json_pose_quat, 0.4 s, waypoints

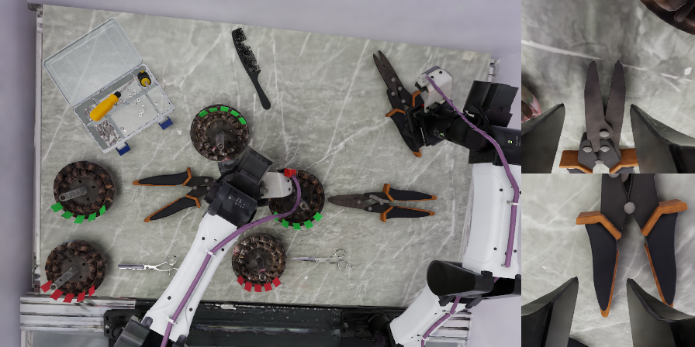R 530 -334 63, 29 19 -94, 54 -84 0, 46. L 374 96 25, 5 -17 -98, -97 -22 -1, 63. Camera 477 96 804, -10 -8 -99, 5 -100 8
{"right": {"position": [0.530, -0.334, 0.063], "rotation": [0.050, -0.945, -0.279, -0.166], "gripper": 0.046}, "left": {"position": [0.374, 0.096, 0.025], "rotation": [0.053, 0.779, -0.620, 0.074], "gripper": 0.063}}

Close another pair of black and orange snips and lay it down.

{"left": {"position": [0.367, 0.098, 0.014], "rotation": [0.053, 0.779, -0.621, 0.067], "gripper": 0.064}}
